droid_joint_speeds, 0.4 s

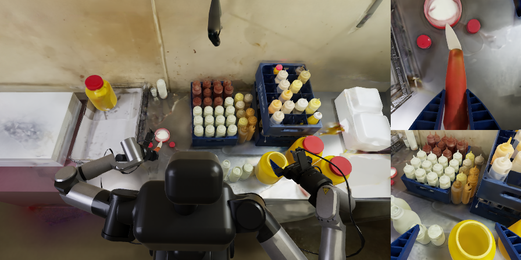R joints 62 -49 -71 -129 56 -57 43, 243 -421 401, 76 29 -59, 38 -92 3, 102. L joints -33 71 -43 -130 -130 -72 -140, 347 211 174, 35 -13 -93, -24 -97 4, 27. Camera -106 -34 1343, 46 0 -89, 0 -100 0

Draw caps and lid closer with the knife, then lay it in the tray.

[0.00, 0.00, 0.00, 0.00, 0.00, 0.00, 0.00, 0.00, 0.00, 0.02, 0.02, -0.06, -0.01, -0.04, -0.05, 1.00]
